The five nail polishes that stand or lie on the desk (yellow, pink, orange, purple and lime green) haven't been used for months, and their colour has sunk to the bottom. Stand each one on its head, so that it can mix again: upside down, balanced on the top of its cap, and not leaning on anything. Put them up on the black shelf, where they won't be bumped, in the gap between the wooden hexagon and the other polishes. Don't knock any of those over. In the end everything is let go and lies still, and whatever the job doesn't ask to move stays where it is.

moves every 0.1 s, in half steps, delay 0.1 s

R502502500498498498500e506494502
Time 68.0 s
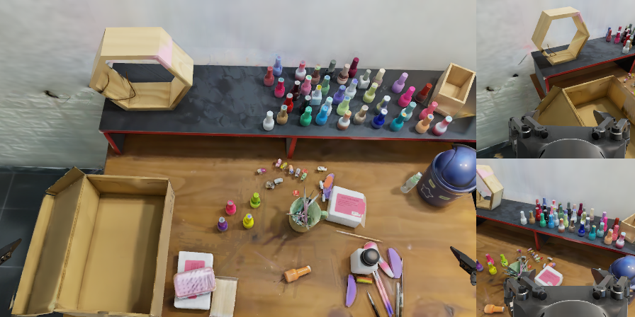C564 R607677298469557576593501537090e602646154 L389680303534559573591500458090e383647164

R504510504495494490500e519480511
R508520508489486479500e539458522
R507530514483478471500e560438539
R505540520480470467500e575424560
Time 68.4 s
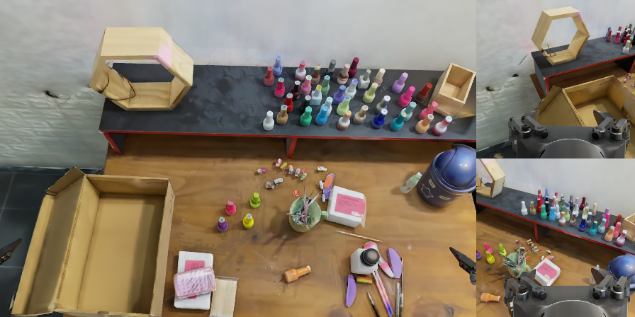C564 R609680298470564571590494543090e606641157 L389680303534559573591500458090e383647164

R496552530476460463500e586416583
R488566535474452461500e591416607
R470578543474444461500e589426631
R452594544474440465500e582446650
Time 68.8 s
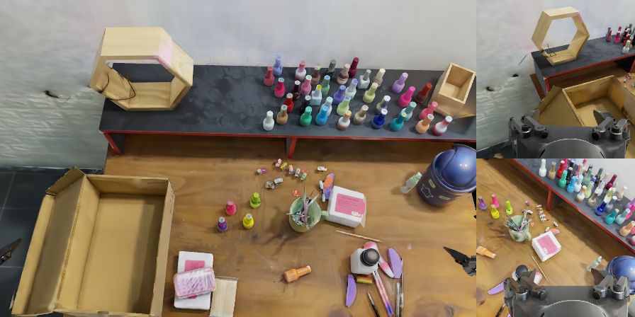C564 R609691304473581552571480568090e622627173 L389680303534559573591500458090e383647164

R432608541473436471500e572470666
R410624535475434479500e559498673
R393636525477434485500e543528674
R377644508476436493500e526558666
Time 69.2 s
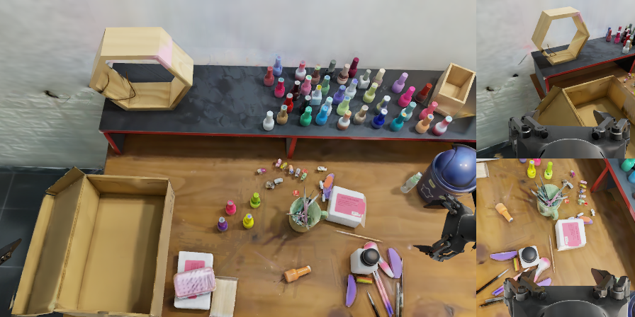C564 R597712312475593526531482593090e634623203 L389680303534559573591500458090e383647164

R364644493478440499500e508584649
R359638481482446503500e493598628
R358630467486452509500e483610599
R364620453485460513500e474612573
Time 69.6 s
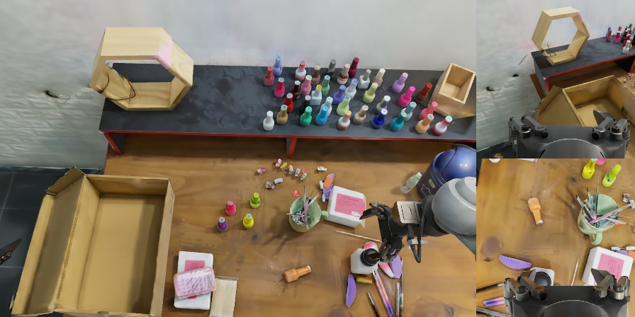C564 R573738311472596504491493599090e636637230 L389680303534559573591500458090e383647164

R381604444485468511500e469604550
R398580453489476511500e470588535
R422556462493484510500e475566519
R453534476496492506500e484540509
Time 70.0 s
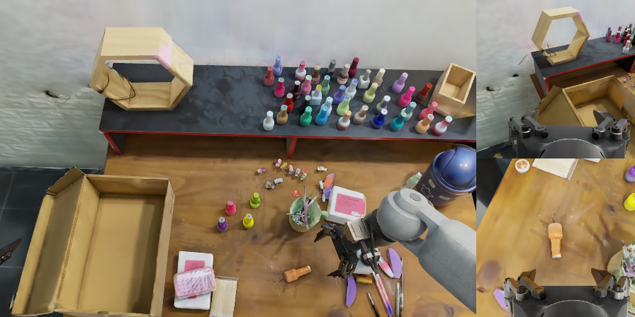C564 R552756302466594490471499596090e631655240 L389680303534559573591500458090e383647164

R479514489e492518504
R496504498
hold
hold
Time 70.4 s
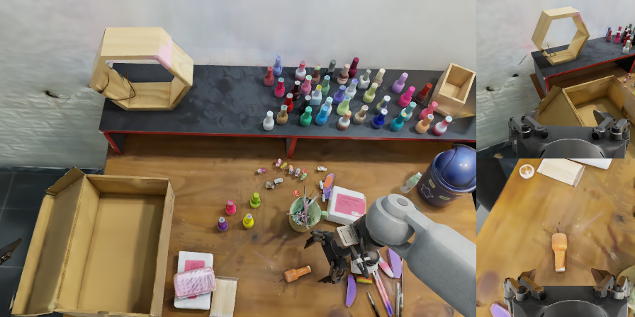C564 R548759300464593488469500595090e630659240 L389680303534559573591500458090e383647164

hold
L502502502500502502500e496498504
L505508510497506510500e483492515
L511516525495514520500e464484532
L520522537495522528500e449474551
L526526545494528536500e438468567
L535530556496534544500e434464585
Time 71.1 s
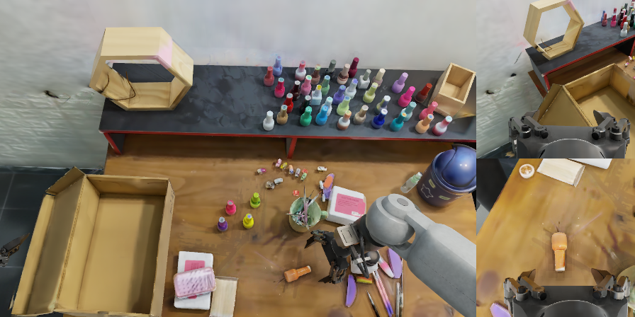C564 R548759300464593488469500595090e630659240 L391683307532565569586510450090e377644170

L547530566498540548500e431462603
L562528573501546550500e434460619
L576526578505550550500e443462633
L594522581509554551500e452466646
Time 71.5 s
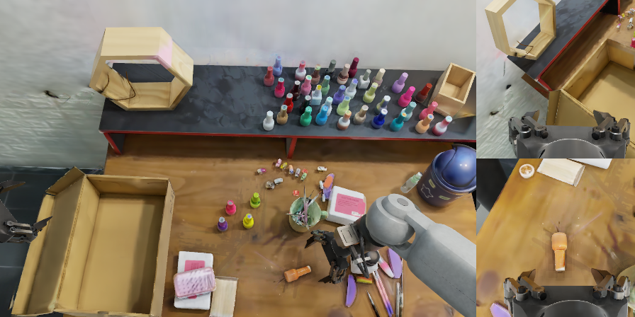C564 R548759300464593488469500595090e630659240 L400690323524577559557539427090e362636194

L614518582514556549500e466472654
L634514577518558543500e482478659
L651510566520560537500e496486656
L663506554522560533500e510494653
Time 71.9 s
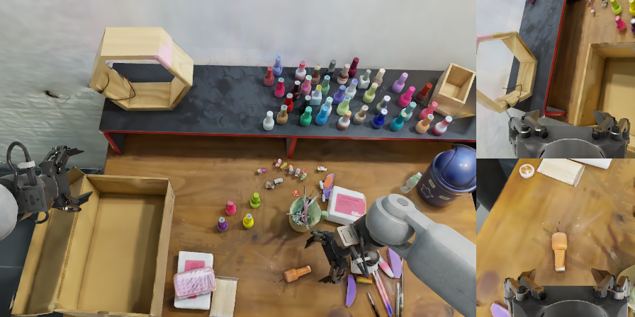C564 R548759300464593488469500595090e630659240 L423692340521577560509559420090e356631225

L670502541525558527500e523498645
L671502523523554521500e531504632
L662500506521548515500e538508616
L648496496519542511500e539510598
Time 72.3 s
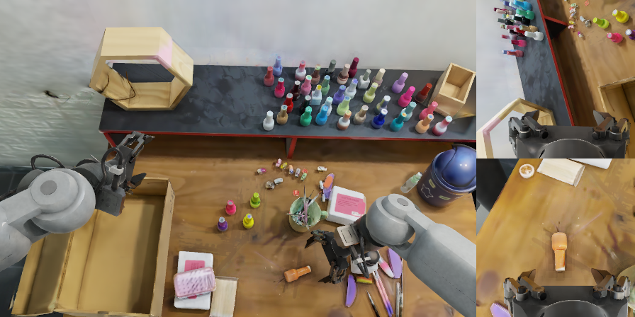C564 R548759300464593488469500595090e630659240 L456692348530571563467570437090e361630252

L623494490518534507500e536510578
L593496487512526505500e529508556
L555498489506516502500e516506531
L522500493502506500500e507504512
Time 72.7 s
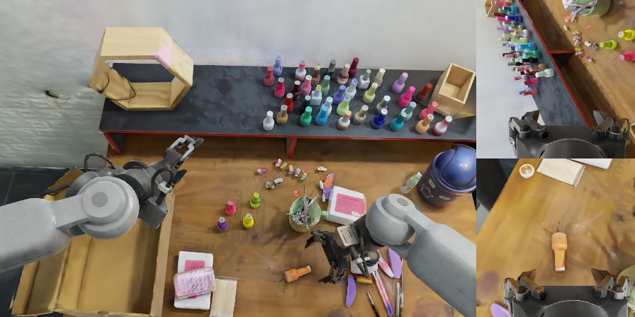C564 R548759300464593488469500595090e630659240 L478691347541566563452574453090e367632267

L506500498
hold
hold
hold
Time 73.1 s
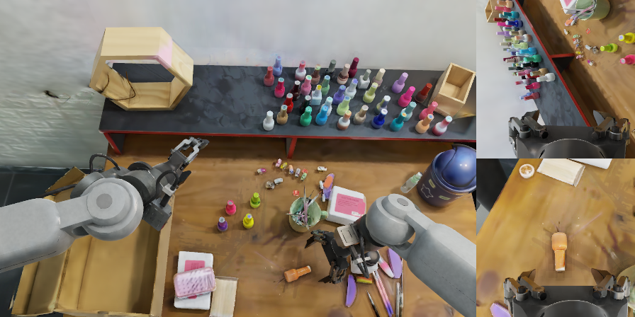C564 R548759300464593488469500595090e630659240 L480691346542566563451574454090e368632268

hold
R496508498500500500460
R490516495500500500460
R486520493500500500460
R487522489498500500473
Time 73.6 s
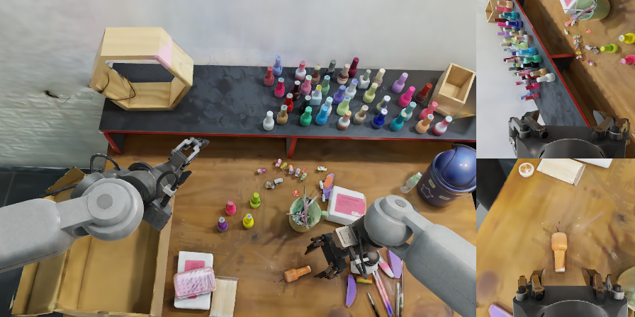C564 R548761300465593488469500595055e629660241 L480691346542566563451575455090e368632268

R488522491498500500484
R488522491500500500493
R488524493
R488524491
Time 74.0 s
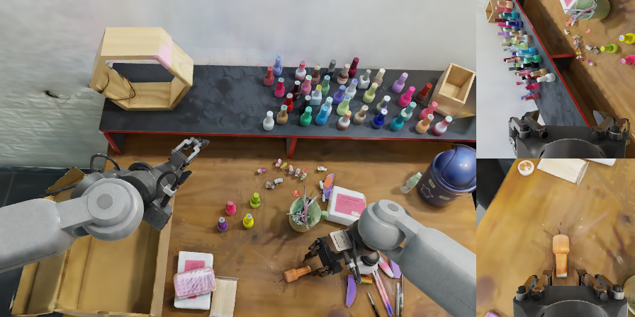C564 R546765298465593488468500595034e628662241 L480691346542566563451575455090e368632268

R490520493
R492514496
R496508498498500500466
R498504500500500500466
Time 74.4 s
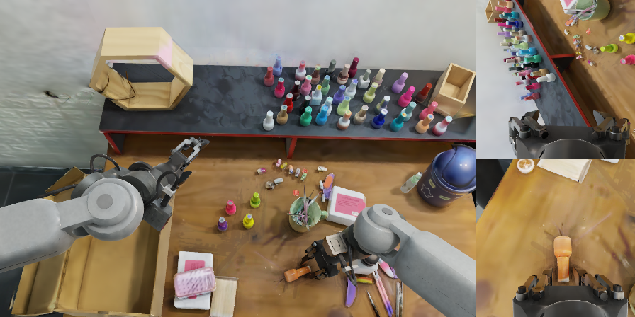C564 R544768297465593488468500595029e627664242 L480691346542566563451575455090e368632268

R498502500500500500477
R498500500500500500484
R498500500500500500484
R498500500500500500484
R498482502
R498464502500502502490
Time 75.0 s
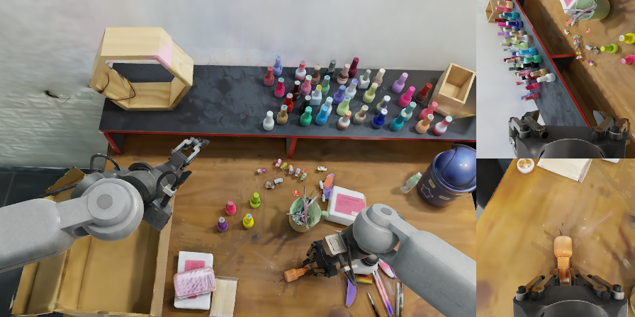C564 R544768297465593487468501595016e627664242 L480691346542566563451575455090e368632268

R479430523503506510490
R466408542505510516490
R451404558505510518490
R447412563505510516490
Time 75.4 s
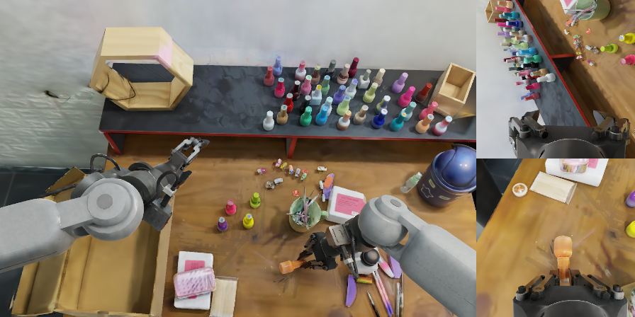C564 R539755301457590490473498596016e628661242 L480691346542566563451575455090e368632268

R434416569507512518490
R430418571507512518490
R430420571505510518490
R428422572505510518490
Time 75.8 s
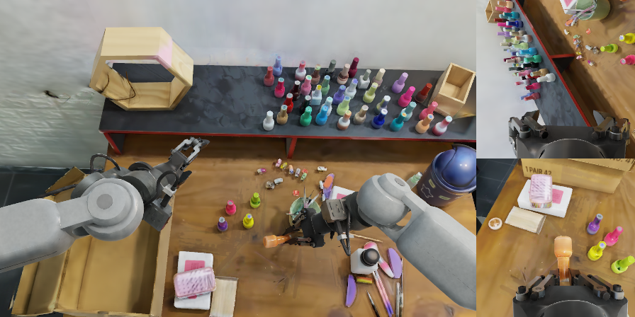C564 R528741312448585496481493598016e627663245 L480691346542566563451575455090e368632268

R428424572505510518490
R426424572505510520490
R426424574505512520490
R426424574505512520490
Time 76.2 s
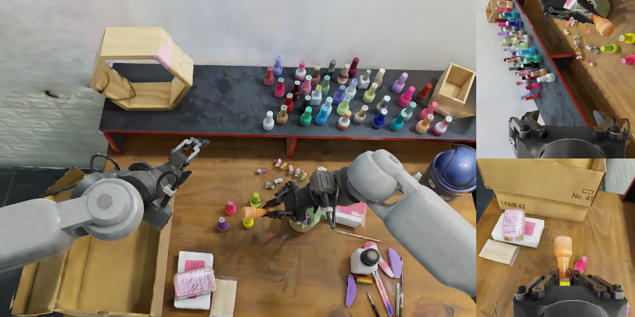C564 R513726327436577502490489599016e621668254 L480691346542566563451575455090e368632268

R426424572507510520490
R426426572505512518490
R426426570505512518490
R424424570505510520490
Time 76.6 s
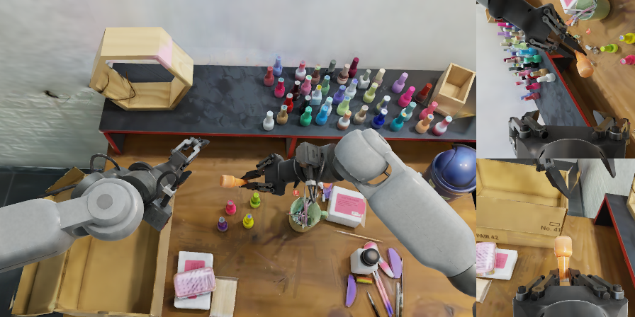C564 R501714339429569509499486599016e614672262 L480691346542566563451575455090e368632268

R441442553503508516490e468502540
R460458538503506510490e480494531
R483482519
R494490508
